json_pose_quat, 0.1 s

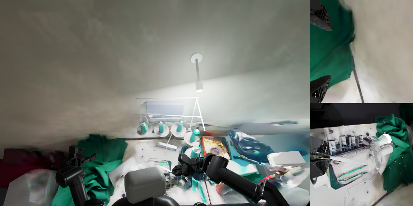R 286 -163 268, 14 61 -78, 95 -30 -6, 4. L 477 449 228, 76 -29 -58, -36 -93 0, 92. Camera -69 -56 1338, 68 0 -73, -2 -100 -2
{"right": {"position": [0.286, -0.163, 0.268], "rotation": [0.219, -0.765, -0.551, -0.251], "gripper": 0.004}, "left": {"position": [0.477, 0.449, 0.228], "rotation": [0.085, 0.875, -0.162, 0.448], "gripper": 0.092}}

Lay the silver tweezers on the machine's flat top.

{"right": {"position": [0.304, -0.142, 0.255], "rotation": [0.234, -0.723, -0.606, -0.238], "gripper": 0.000}}
